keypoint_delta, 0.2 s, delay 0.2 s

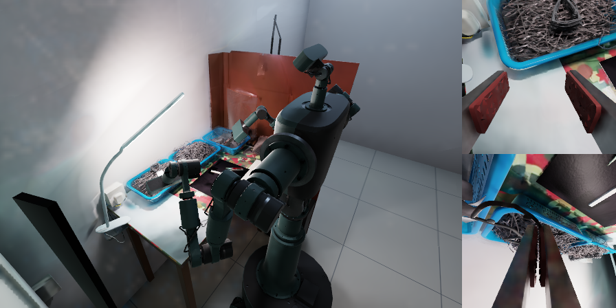R -22 705 1150, -68 73 -5, 8 1 -100, 1. L -301 679 735, -39 77 52, 80 0 60, 46. Camera 826, 0 56 83, 100 0 0

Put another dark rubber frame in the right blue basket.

R506528565505501522499500531 L500500500496500498504500503
